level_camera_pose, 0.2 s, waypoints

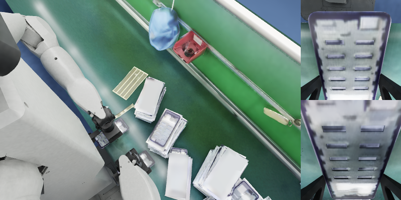R -50 901 112, 12 99 9, -61 0 79, 75. L -189 909 264, -3 100 0, -62 -2 78, 76. Camera 940, 0 90 43, 100 0 0
R487725278512599509439500579075 L453727316497600500438498578076

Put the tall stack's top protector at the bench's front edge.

R487729279516598512439500579070 L453730315498600500439499579070
